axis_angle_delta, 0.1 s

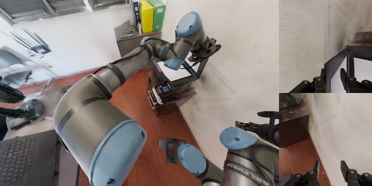R 195 -542 160, 42 -26 -87, -5 -96 27, 50. L 554 -334 302, 32 -67 -67, -29 61 -74, 35. Camera 75 -6 651, 46 11 -88, 12 -99 -6

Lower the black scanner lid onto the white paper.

right position: 0.0 0.0 0.0; rotation: -0.46 0.88 -0.11 0.1; gripper: 5.0
left position: -2.2 4.4 -2.5; rotation: -0.88 -0.48 0.03 3.8; gripper: 3.6
